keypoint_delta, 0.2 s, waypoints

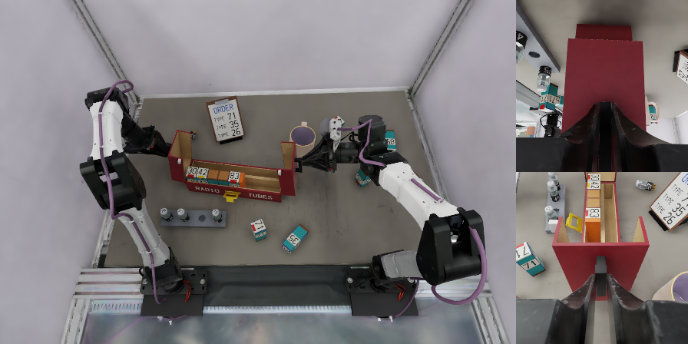R 102 747 454, -96 21 16, 16 0 99, 12. L -332 795 522, 27 96 -3, 9 0 100, 13. Camera 965, -4 87 49, 100 5 0

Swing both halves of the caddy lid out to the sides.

R509513491503506506501506494 L491504505480505496481505508
